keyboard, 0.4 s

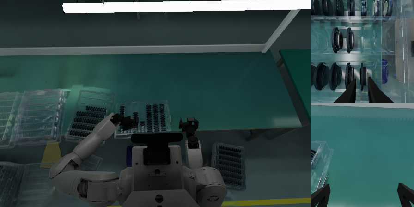R 254 1232 479, -3 37 93, 100 -3 4, 89. L -142 1314 448, 53 85 3, 7 0 -100, 16. Camera 1361, 1 90 44, 100 -2 0

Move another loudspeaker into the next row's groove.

L> d9 r20 w3 z2
